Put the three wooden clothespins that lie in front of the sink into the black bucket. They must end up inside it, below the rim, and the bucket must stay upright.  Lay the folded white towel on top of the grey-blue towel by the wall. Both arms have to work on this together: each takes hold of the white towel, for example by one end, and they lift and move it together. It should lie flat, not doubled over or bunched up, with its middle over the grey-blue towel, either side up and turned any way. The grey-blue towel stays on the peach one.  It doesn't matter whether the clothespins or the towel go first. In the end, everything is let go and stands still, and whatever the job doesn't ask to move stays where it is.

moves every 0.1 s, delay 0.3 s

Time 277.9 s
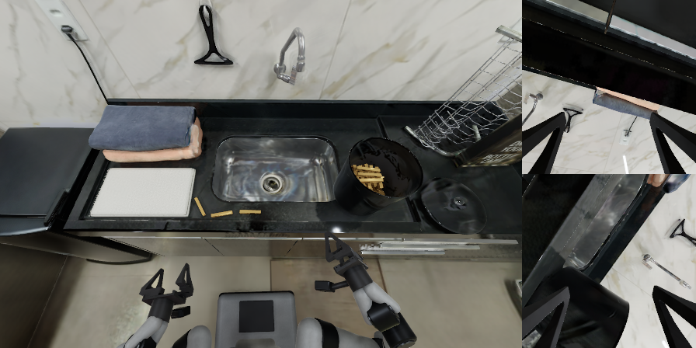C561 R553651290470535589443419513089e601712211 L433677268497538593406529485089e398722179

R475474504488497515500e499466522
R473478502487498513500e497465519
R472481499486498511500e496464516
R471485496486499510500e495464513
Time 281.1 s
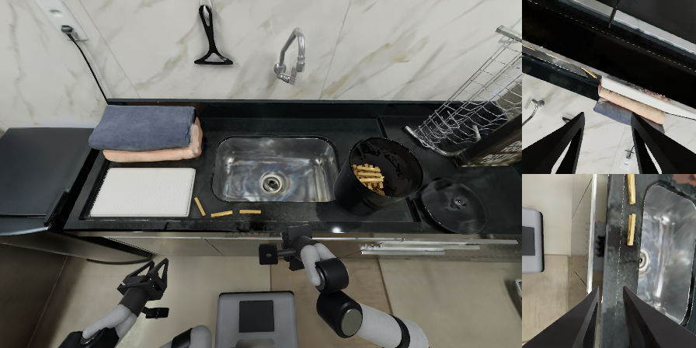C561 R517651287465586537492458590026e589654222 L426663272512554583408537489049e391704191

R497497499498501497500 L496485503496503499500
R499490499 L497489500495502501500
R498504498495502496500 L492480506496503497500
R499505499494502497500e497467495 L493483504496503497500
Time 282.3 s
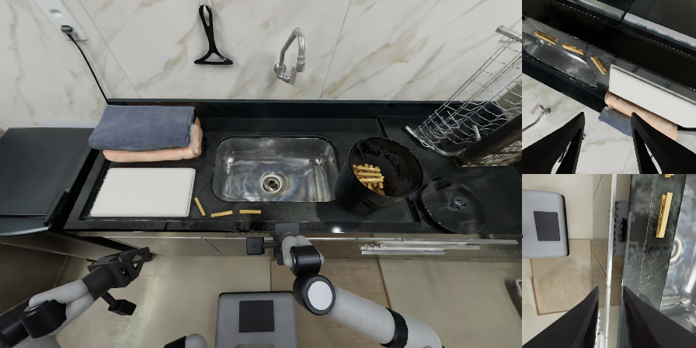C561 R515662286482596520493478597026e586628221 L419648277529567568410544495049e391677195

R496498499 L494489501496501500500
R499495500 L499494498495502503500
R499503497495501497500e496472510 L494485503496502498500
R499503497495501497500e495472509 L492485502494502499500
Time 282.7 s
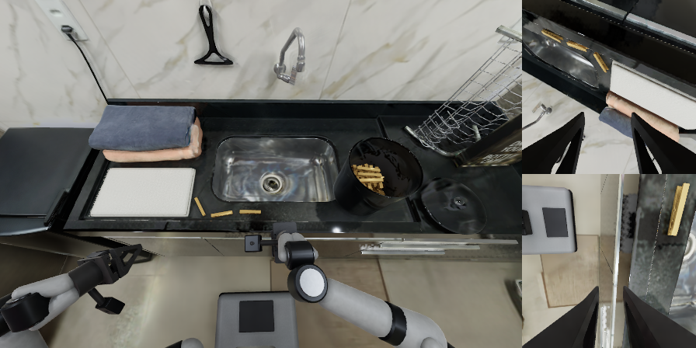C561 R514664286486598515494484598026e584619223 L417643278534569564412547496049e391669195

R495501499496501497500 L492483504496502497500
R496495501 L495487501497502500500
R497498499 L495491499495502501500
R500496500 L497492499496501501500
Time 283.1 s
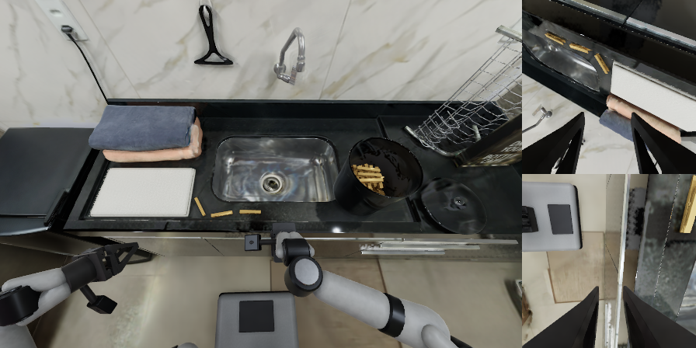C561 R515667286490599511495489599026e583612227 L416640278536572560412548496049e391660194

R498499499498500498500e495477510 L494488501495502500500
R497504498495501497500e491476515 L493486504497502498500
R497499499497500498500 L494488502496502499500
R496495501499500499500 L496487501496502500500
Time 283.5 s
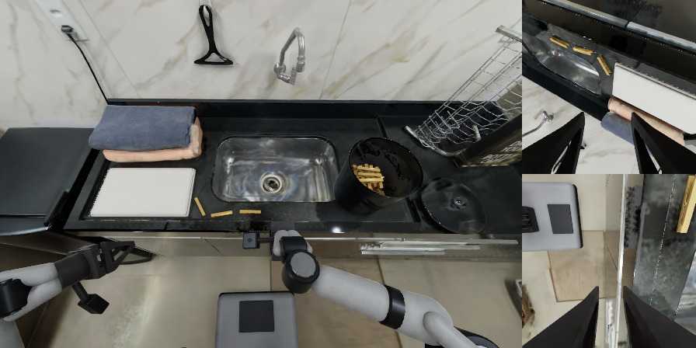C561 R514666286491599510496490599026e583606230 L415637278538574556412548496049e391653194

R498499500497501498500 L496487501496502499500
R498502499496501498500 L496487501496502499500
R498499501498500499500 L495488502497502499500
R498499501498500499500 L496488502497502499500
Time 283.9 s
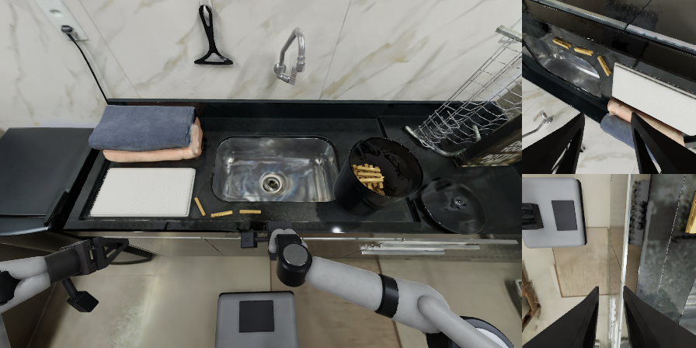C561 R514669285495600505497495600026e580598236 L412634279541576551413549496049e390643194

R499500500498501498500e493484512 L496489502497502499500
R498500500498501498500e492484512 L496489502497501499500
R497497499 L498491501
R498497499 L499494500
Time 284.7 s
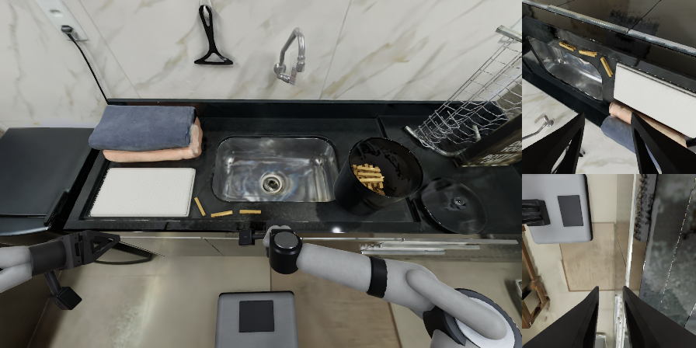C561 R513670286499600500499500600026e577591244 L410629280544578544414551496049e390629195

hold
hold
hold
hold
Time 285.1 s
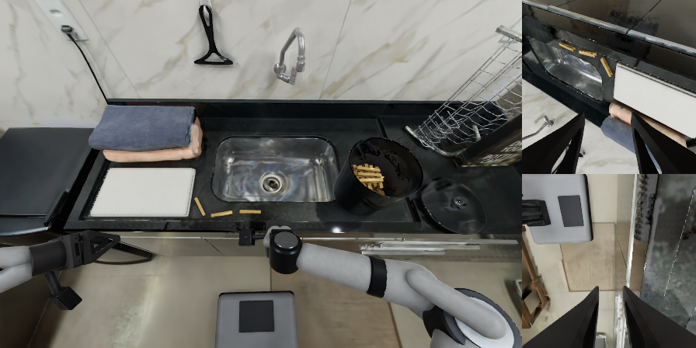C561 R513671286499600499499501600026e577591244 L410629280544578544414551496049e390629195

B504502499
B508505498
B512508498
B515510498
B515511498
B516511499
B516510499
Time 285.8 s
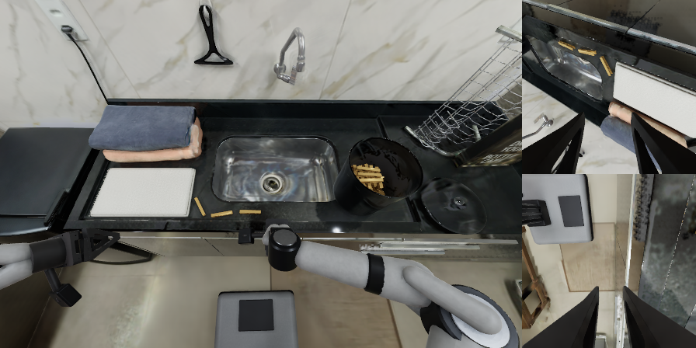C561 R513671287499600499499501600026e576592245 L409629282544578544414551496049e389629197

B516510498
B516510498
B515511498
B515511498
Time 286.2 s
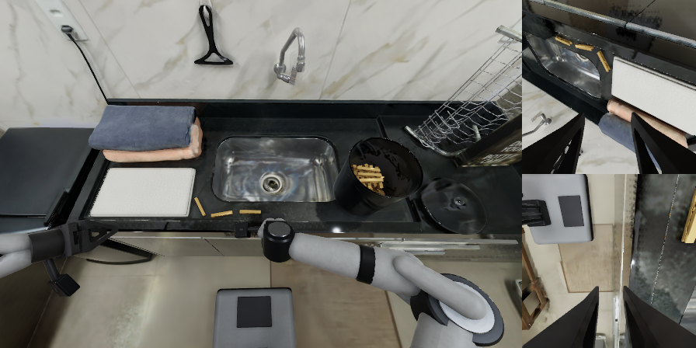C561 R510671291499600499499501600026e573592249 L407629286544578544414551496049e386629201

B515511498
B516510498
B516510498
B516510498
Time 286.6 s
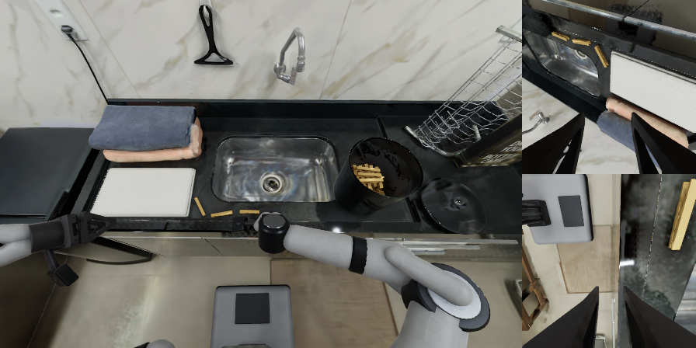C561 R508671295499600499500501600026e571592252 L405629290545578544414551497049e384629205

B516511498
B515511498
B515511498
B515511498
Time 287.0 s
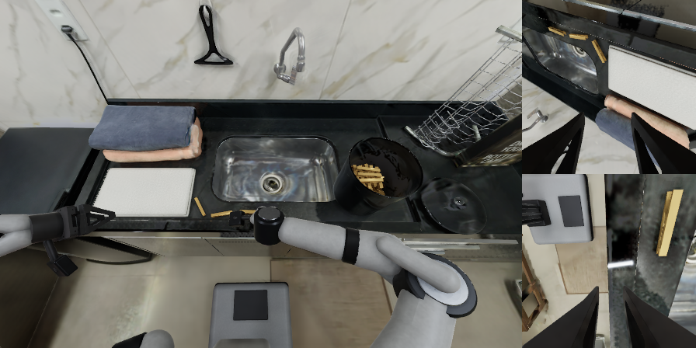C561 R505671299499600499500501600026e568592256 L402629294545578544414551497049e381629209

B516510498
B516510498
B516510498
B516511498
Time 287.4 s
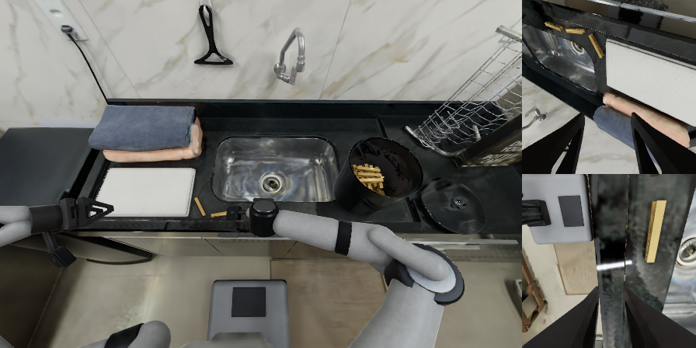C561 R502671303499600499501501600026e565592260 L399629299545578543414551497049e378629214

B516511498
B516511498
B515511498
B515511498
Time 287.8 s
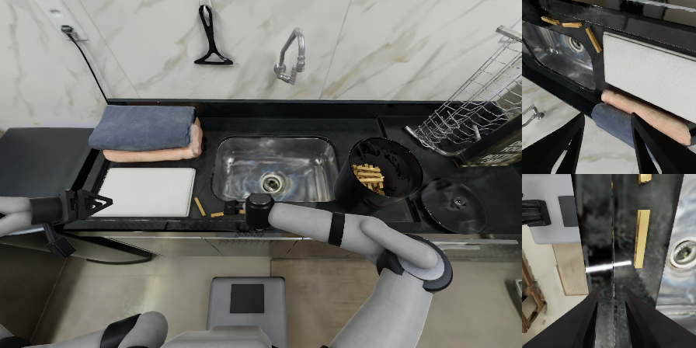C561 R500671307499600499501501600026e563592264 L397629304545578543414551498049e375629219

B515510498
B516510498
B516510498
B516511499
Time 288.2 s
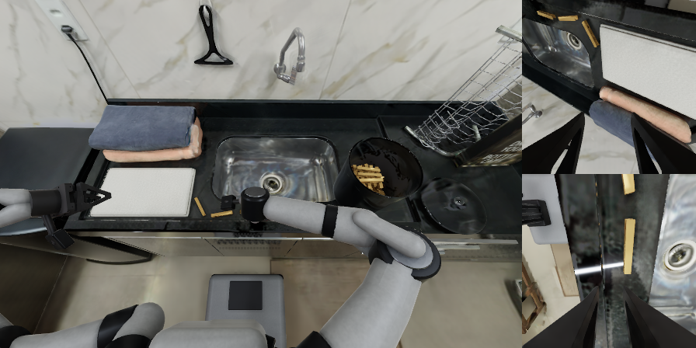C561 R498671311499600499501501600026e560592267 L395629308545578543414551498049e373629223

B516511499
B515511498
B515511498
B511508498
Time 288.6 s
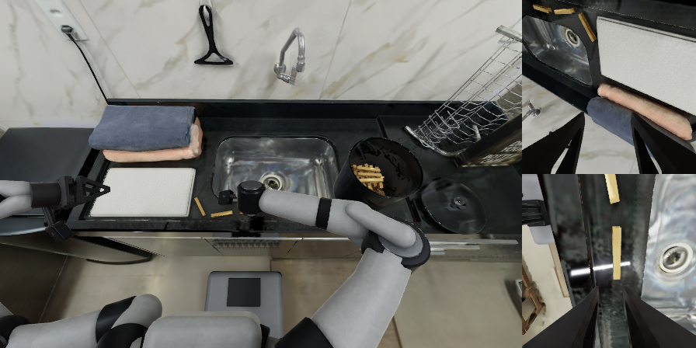C561 R495671315499600499502501600026e557592272 L392629313545578543414551498049e370629228

B507505499
hold
hold
hold
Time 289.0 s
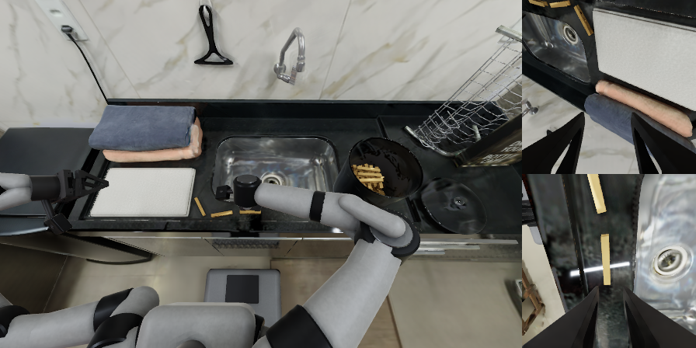C561 R493671319499600499502501600026e555592275 L390629317546578543414551499049e367629232

hold
R497508497500499500500
R495516493
R496515492499498500500
R497512494
R498511499
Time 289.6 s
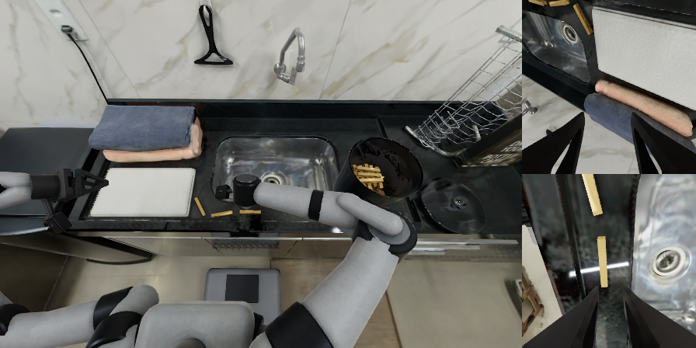C561 R493671320499600500502500600026e555592276 L389629317546578543414551499049e367629233

R497512500
R498509500
R500506503
R501506503
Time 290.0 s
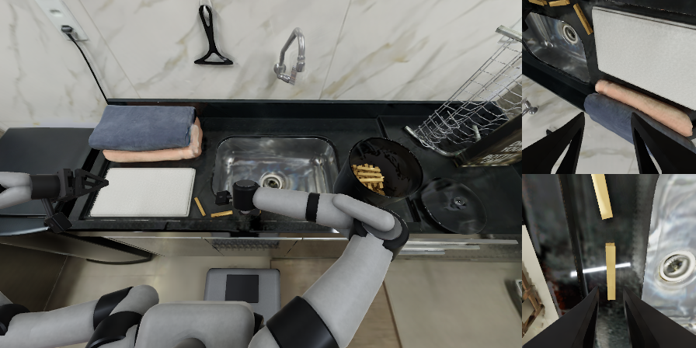C561 R492678317499600498501502600026e555596278 L389629317546578543414551499049e367629233

R501507503e497499502
R500506502e496497502
R500504501
R498502503
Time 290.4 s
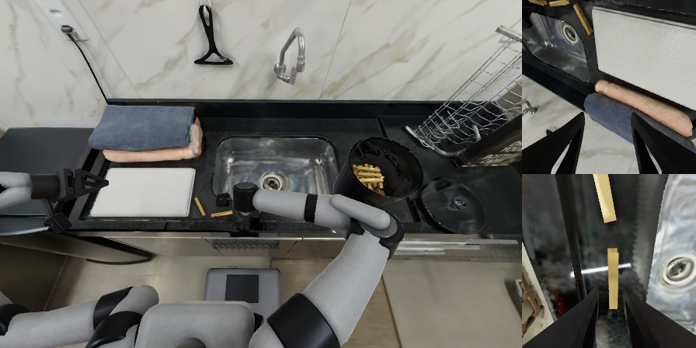C561 R491682317499600498501502600026e554599279 L389629317546578543414551499049e367629233

R500501502
hold
hold
hold
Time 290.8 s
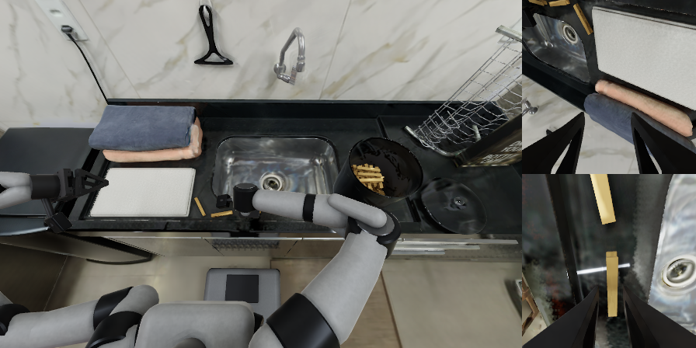C561 R491684317499600499501501600026e554599279 L389629317546578543414551499049e367629233

R500499501500500500474
R501499501500500499474
R500499501500500500488
R500500500500500500490
R500500500500500500490
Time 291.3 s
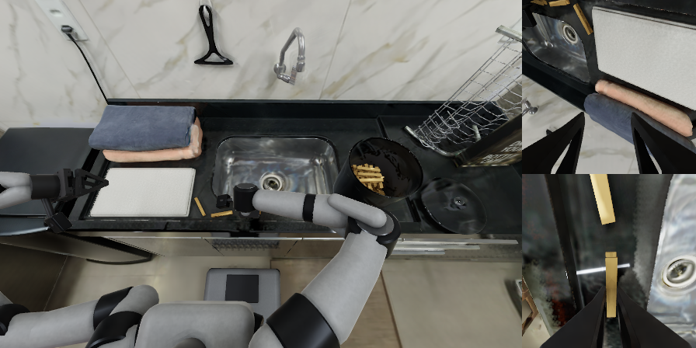C561 R491684317499600499501501600011e554599279 L389629317546578543414551499049e367629233

R500499500500500500490
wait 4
R506478501
R511458502
R525451507503500500490
R534455510504499500490
R543460511504500499490
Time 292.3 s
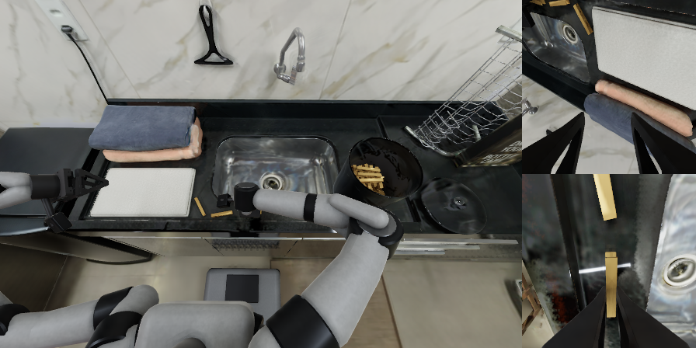C561 R492683317500600498500502600010e554598279 L389629317546578543414551499049e367629233

R545463510503501499490
R544463510503500500490
R545463510503500500490
R546463510503501499490
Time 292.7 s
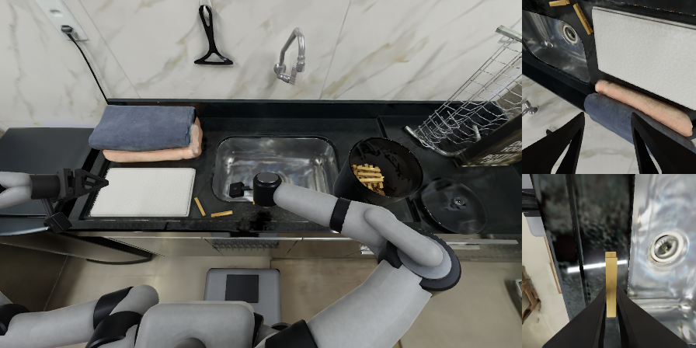C561 R504666320499600500499500600010e559584264 L389629317546578543414551499049e367629233

R545463510503501499490
R544463511504500500490
R544461512504501500490
R545461510504501499490
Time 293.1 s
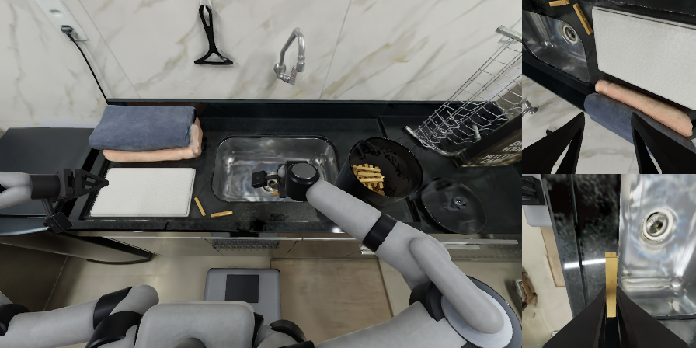C561 R523651323499600502498498600010e564578247 L389629317546578543414551499049e367629233

R544462510504500499490
R545464510503500500490
R547466511503500500490
R542476509
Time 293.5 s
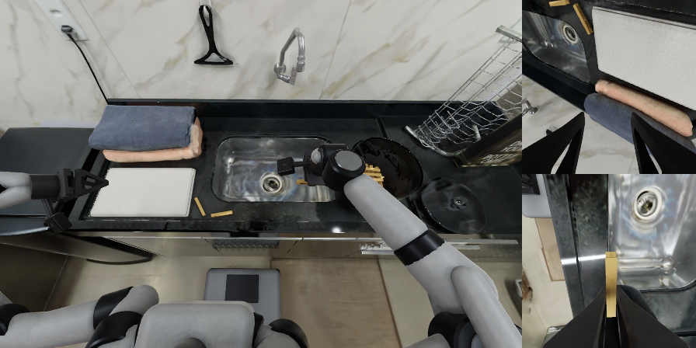C561 R541638328499600506497494600010e566576238 L389629317546578543414551499049e367629233

R537486507502501499490
R533490507
R535490508
R536493510501500500490
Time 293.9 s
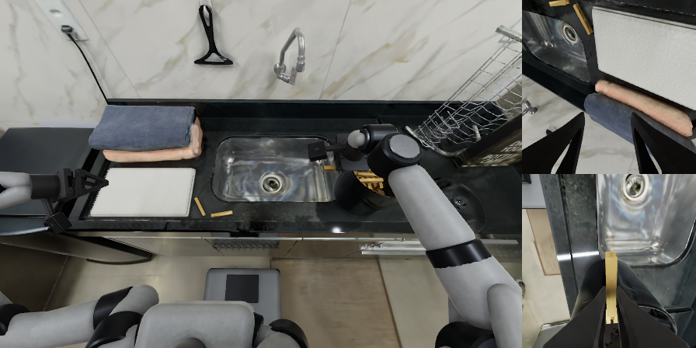C561 R558626332499599510497490599010e567576235 L389629317546578543414551499049e367629233

R535497509
R533500509501499500490
R533501510
R533502511
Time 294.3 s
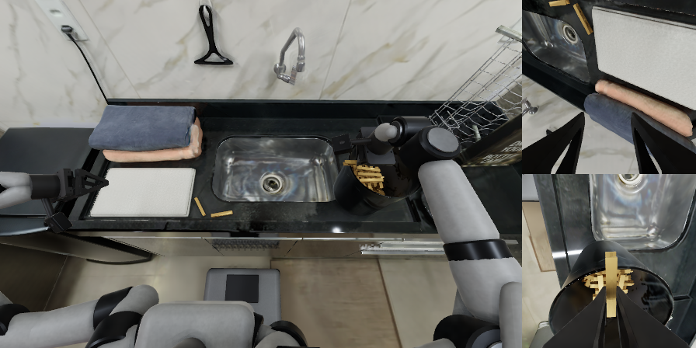C561 R573623335499599512497488599010e568577237 L389629317546578543414551499049e367629233

R529511510
R524520508501499499490
R520523507
R512512505
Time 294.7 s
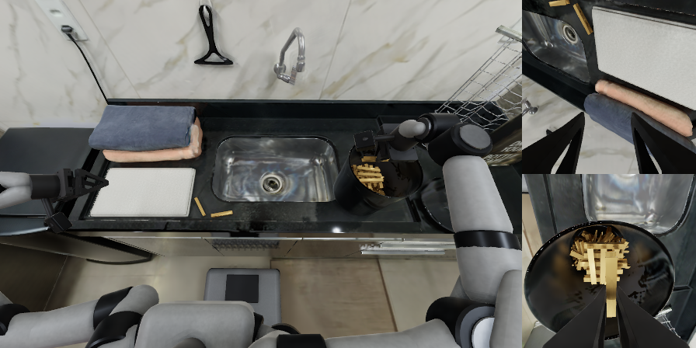C561 R585624339498599513497487599010e569579242 L389629317546578543414551499049e367629233

R503510504
R499512504
R499514503
R499515500
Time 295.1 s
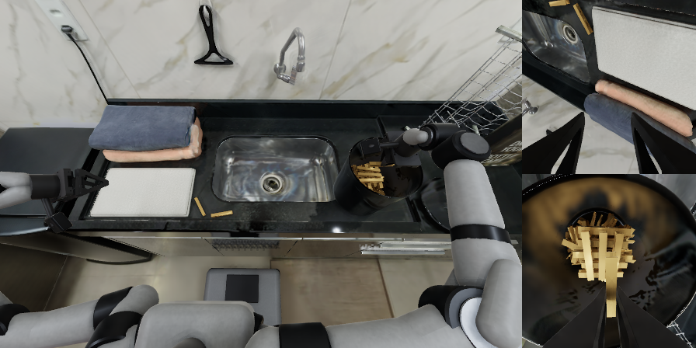C561 R594633340499599512497488599010e570582246 L389629317546578543414551499049e367629233

R499511500
R499507501
R500506501
R500507500
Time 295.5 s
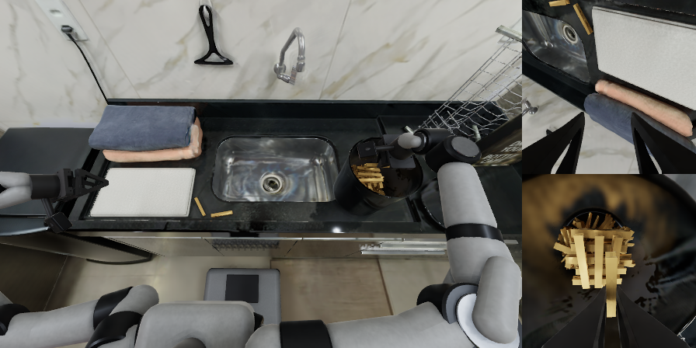C561 R594637341499599513496487599010e570583246 L389629317546578543414551499049e367629233

R499508500
R499507500
R500503500
hold
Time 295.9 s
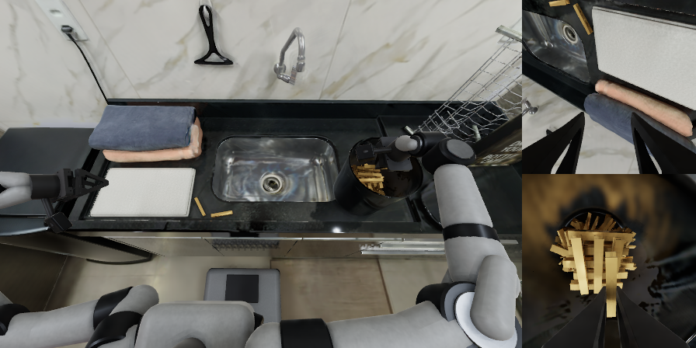C561 R593640342499599514496486599010e570584247 L389629317546578543414551499049e367629233

hold
hold
R500499500500500500517
R500499500500500500517
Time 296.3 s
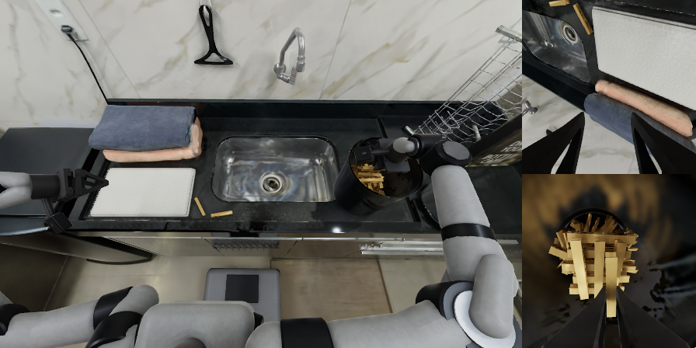C561 R593642342499599513496487599010e570584247 L389629317546578543414551499049e367629233

R500499500500500500513
hold
hold
hold
hold
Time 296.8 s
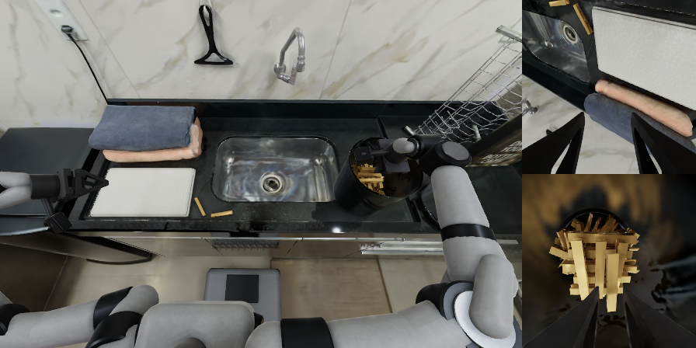C561 R593642341499599513496487599025e570584247 L389629317546578543414551499049e367629233

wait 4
R499475500500500500540
R499452500500500500540
R482446500501498501540
R464456498501495502531
R455481495499493502519
